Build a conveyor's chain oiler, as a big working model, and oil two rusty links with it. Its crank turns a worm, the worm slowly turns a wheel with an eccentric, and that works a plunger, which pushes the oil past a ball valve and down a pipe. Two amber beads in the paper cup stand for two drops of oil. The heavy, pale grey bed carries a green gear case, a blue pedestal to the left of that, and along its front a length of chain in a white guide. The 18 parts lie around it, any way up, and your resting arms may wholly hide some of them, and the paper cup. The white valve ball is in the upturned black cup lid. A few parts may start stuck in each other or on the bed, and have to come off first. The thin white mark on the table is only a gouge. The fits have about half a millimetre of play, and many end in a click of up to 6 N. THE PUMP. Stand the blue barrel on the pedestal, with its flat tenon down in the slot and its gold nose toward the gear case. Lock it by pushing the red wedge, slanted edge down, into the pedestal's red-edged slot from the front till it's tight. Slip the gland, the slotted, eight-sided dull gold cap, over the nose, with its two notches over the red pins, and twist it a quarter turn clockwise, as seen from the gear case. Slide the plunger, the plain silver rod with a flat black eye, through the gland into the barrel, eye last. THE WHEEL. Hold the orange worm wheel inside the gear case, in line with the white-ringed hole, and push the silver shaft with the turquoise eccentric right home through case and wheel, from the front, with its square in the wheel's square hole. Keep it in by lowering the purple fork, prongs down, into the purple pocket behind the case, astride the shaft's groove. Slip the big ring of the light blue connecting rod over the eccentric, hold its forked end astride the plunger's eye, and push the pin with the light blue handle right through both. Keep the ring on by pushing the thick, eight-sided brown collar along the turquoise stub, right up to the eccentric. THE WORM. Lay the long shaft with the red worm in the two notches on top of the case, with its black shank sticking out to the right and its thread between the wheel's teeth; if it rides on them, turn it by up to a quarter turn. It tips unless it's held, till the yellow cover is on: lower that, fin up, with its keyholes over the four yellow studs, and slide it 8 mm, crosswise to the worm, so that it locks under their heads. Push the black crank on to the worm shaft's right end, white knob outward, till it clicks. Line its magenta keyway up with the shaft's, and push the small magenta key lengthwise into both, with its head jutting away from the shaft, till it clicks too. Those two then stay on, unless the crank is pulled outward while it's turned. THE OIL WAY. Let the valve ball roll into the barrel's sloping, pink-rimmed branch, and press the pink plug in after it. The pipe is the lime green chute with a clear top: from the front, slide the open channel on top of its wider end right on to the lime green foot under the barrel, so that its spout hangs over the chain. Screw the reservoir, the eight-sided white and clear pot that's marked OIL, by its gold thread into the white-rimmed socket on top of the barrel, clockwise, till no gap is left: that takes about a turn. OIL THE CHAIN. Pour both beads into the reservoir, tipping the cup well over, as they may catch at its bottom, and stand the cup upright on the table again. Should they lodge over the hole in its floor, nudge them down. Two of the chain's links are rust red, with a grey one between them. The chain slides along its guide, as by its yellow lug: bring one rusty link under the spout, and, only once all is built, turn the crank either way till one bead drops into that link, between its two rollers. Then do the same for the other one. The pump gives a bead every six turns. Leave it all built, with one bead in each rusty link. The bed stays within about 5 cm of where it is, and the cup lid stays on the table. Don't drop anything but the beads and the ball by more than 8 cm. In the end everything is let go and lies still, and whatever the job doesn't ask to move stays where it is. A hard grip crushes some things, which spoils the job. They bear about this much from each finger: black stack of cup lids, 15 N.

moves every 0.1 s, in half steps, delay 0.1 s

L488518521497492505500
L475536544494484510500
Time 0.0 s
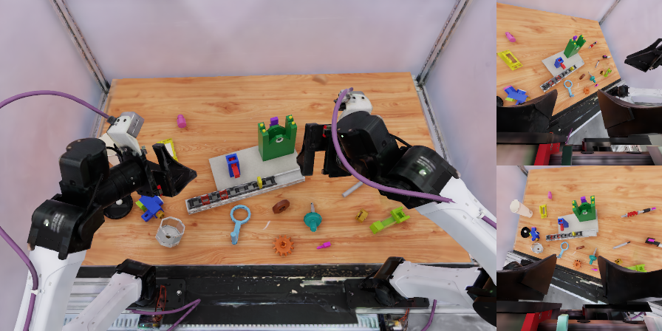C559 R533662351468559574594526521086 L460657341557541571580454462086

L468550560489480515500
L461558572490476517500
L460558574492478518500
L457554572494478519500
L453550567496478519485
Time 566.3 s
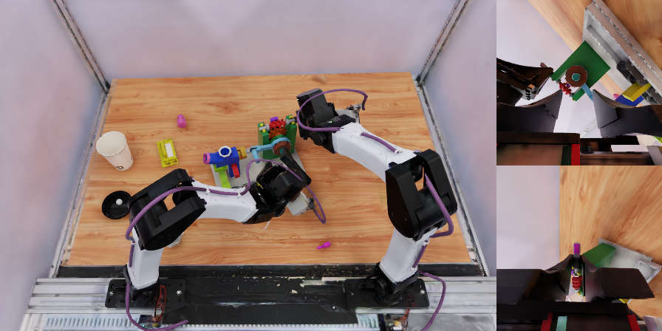C559 R534704410510565575519573434018 L516713382526548584432571480063

R511530485486500488490
R511532485485498489490
R509530489489498491490
R507530492491498492490
R507530492491498492490
R508530491491498492490
R508530491491498492490
R507530492491498492490
R507530492491498492490
R508530491491498492490
R507530492491498492490
R507530492491498492490
R507530492491498492490
R507530492491498492490
R507530492491498492490
R507530492491498492490
R507530492491498492490
R509526492478498490490
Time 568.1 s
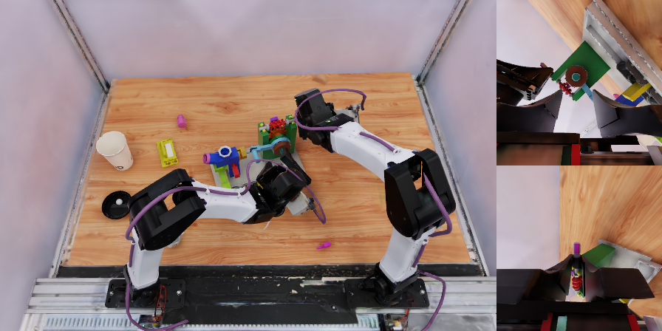C559 R534704410512565575519573434018 L516713382526548584432571480063

R509522492468498487490
R510518490459498484490
R510516490455496486490
R511518488455496486490
R511520488454498488490
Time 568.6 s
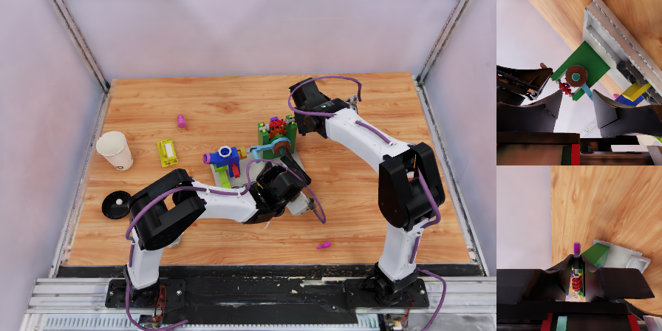C559 R534704410517574565523561424018 L516713382526548584432571480063

R512522486453498490490
R512522486453498490490
R511526488466498495490
R510528490478500499490
R511528493486500501490
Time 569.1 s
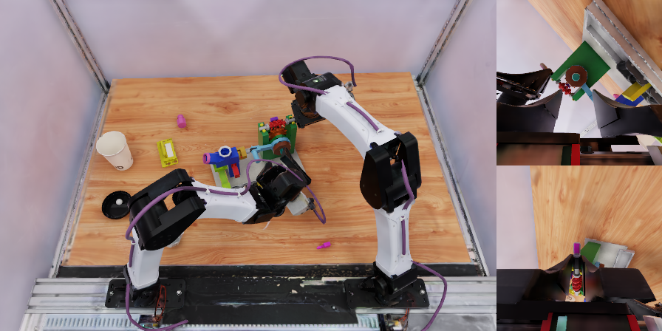C559 R534704410523584549527542414018 L516713382526548584432571480063

R511526493487500502490
R511526493488500500490
R509518496492500502490
R507512495493498501490
R507512495493498501490
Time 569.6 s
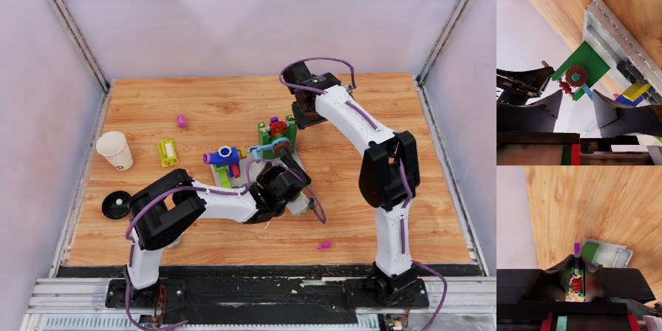C559 R535706409523586546526540412018 L516713382526548584432571480063

R507512495493498501490
R507512495493498501490
R507512495493498501490
R507512495493498501490
R507512495493498501490
R507512495493498501490
R507512495493498501490
R507512495493498501490
R505510496494504499490
R502506497496510495490
R503506495497512494490
R503506495499510490490
R503504495500508488490
R502504497500504488490
R502506497499502490490
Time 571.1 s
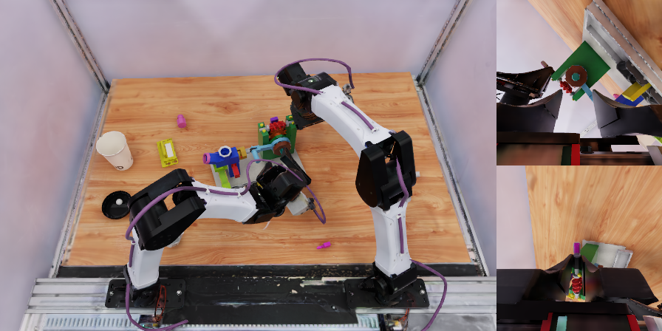C559 R535706409529584546525540412018 L516713382526548584432571480063

R502504497499500490490
R502504497498500492490
R502506497497500494490
R502506497496498495490
R502506497495498497490
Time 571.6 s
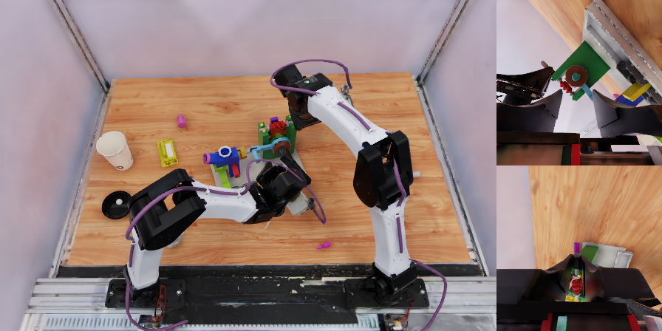C559 R535706409532582547525540412018 L516713382526548584432571480063

R502506497495498497490
R502506497495498497490
R502506497
R502506497
R502506497
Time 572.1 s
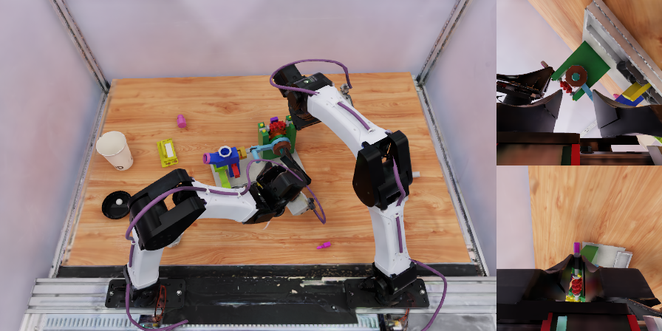C559 R535706409533582547525540412018 L516713382526548584432571480063

R502506497
R502506497
R502506497
R502506497
R502506497483500490490
R504506498469502482490
R504506498487502486490
R504506498515502494490
R503506499535502504490
R500504504537500507490
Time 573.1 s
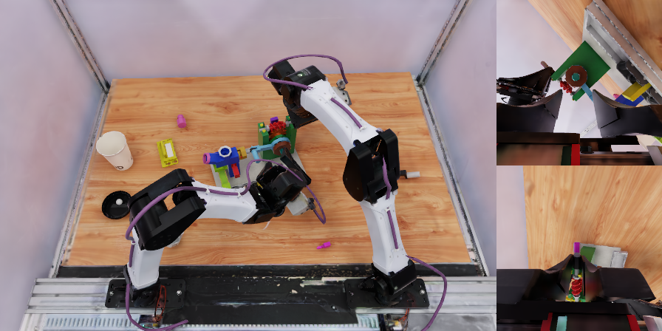C559 R535706409538582543526535410018 L516713382526548584432571480063

R500504504532498509490
R500506504529498510490
R501506503521498507490
R501506503511498504490
R503508499
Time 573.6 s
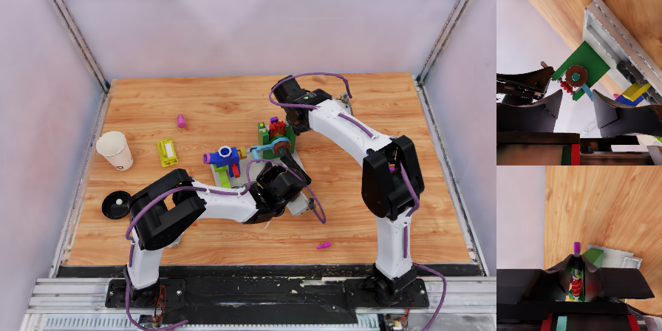C559 R535706409535573559524554419018 L516713382526548584432571480063

R503508499
R503508499
R503508499
R503508499
R503508499
R503508499
R503508499
R503508499
R503508499
R503508499
R503508499 L498472487
R503508499 L496444475501498498500
R503508499 L493418464500498496500
R503508499 L495416468501498494500
R503508499 L486404472502492485500
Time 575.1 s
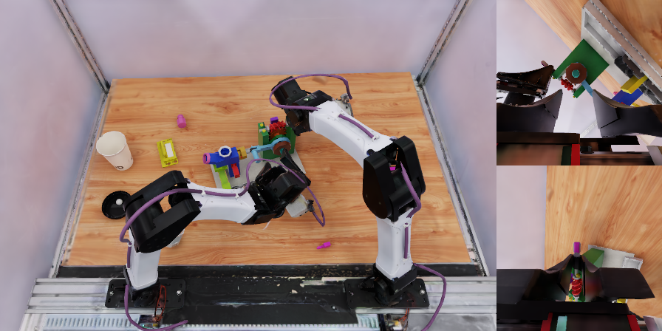C559 R535705409535572560524555420018 L516710379525549583431569480063

R503508499 L474406476501488482500
R503508499 L465400473502484480500
R503508499 L474412476502488480500
R503508499 L463414488504484472483
R503508499 L450420499504478465483
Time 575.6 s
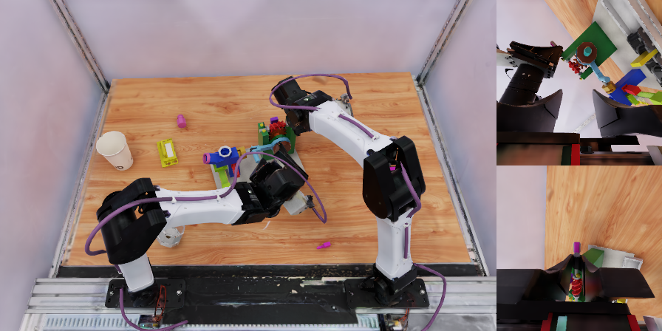C559 R535706409535572560524555420018 L511697375525547585437574478062

R503508499 L450434504502478469487
R503508499 L440442512501474462500
R503508499 L432456523501472457500
R503508499 L426472534501468453500
R503508499 L424482537503468449500
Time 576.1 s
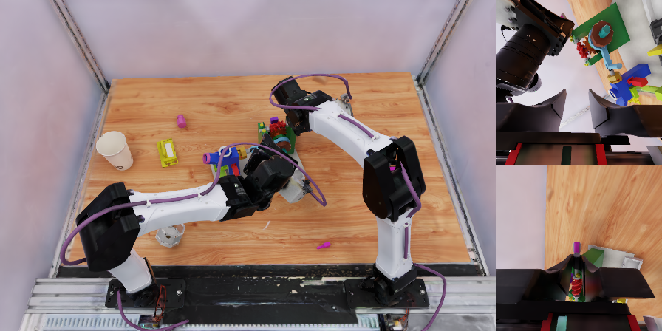C559 R535706409535572560524555420018 L504687377523541588455585472047

R503508499 L432482540506470444500
R503508499 L436480540510470441500
R503508499 L437476538512472438500
R503508499 L440472537514472434500
R503508499 L439468535514474434500
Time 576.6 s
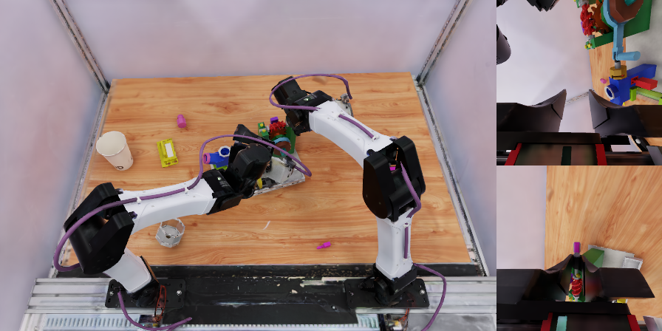C559 R535706409535572560524555420018 L490687385514534593483593468047

R503508499 L442466534517474434500
R503508499507498504490 L442466529517476434500
R503506499517500507490 L443466528517478434500
R503506499526500508490 L442466525519478435500
R502506501527502509490 L443462523519478435500
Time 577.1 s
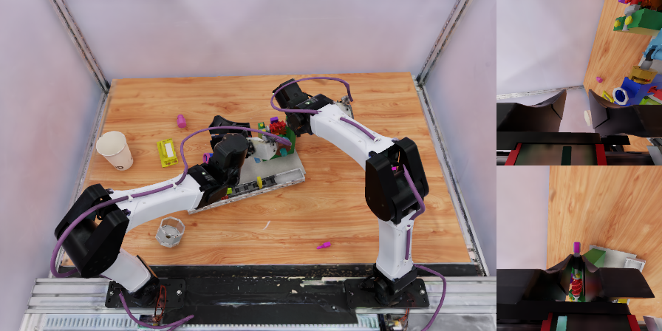C559 R535705409534569563523559423018 L477685392505525597517595475047

R502506501529502510490 L444462521519480435500
R502508501529502510490 L444462519520480436500
R502510501531502511490 L443462516520480436500
R502512501531502511490 L446464515522482437500
R502514501532502513490 L446464513522482437500
